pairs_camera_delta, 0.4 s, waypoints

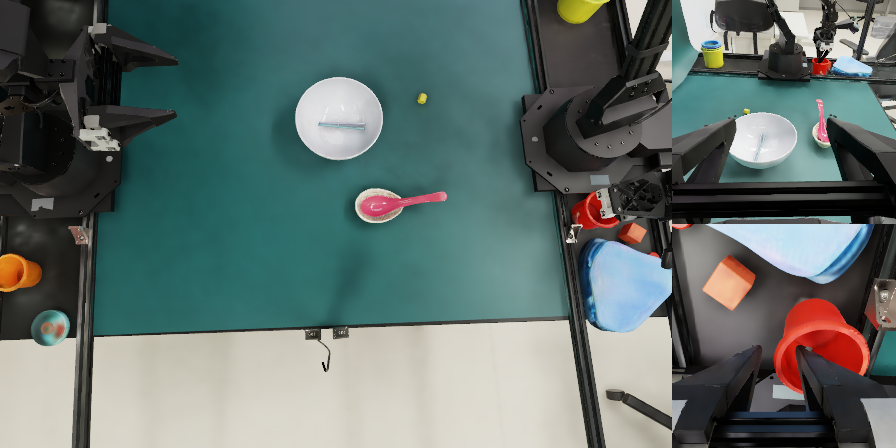R 486 -26 728, 0 19 98, -99 10 -2, 25. L -211 -171 533, 100 -5 8, 6 97 -25, 68. Camera 764, 0 -19 -98

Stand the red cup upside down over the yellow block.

R: position x=+0 y=+1 z=-1 rotation rx=-0.1 ry=+0.3 rz=-0.1 grip=-25 | L: position x=+0 y=+0 z=+0 rotation rx=+0.1 ry=+0.1 rz=+0.0
